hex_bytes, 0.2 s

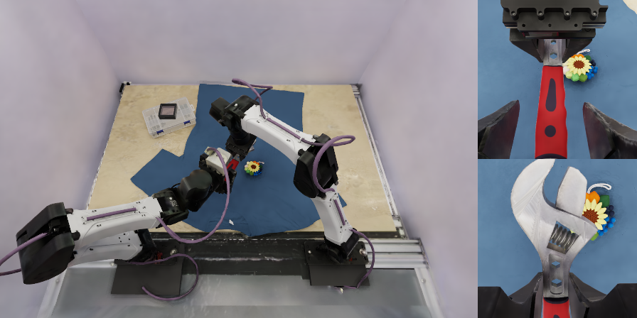R 5 742 422, 13 97 20, 86 -1 -51, 23. L -40 707 348, 48 33 81, 86 0 -51, 63. Camera 855, 0 88 48, 100 0 0

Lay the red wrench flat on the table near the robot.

7F58027FC800800800FFF7F67FD8128008008004C9
